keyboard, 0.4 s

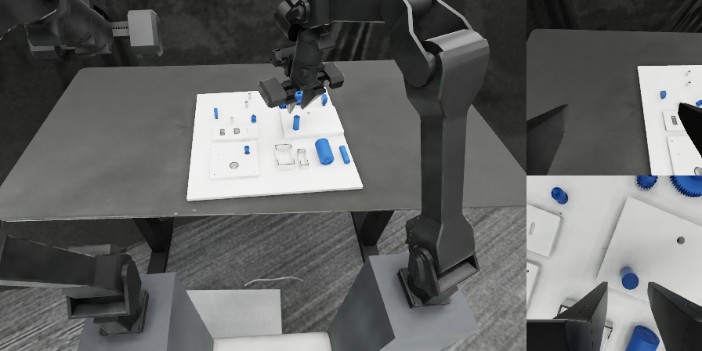R 73 443 592, -9 98 18, 90 0 43, 31. L -256 256 509, -5 66 75, 100 0 7, 86. Camera 533, -1 76 65, 100 1 0

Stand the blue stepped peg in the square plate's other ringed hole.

R> f5 x1
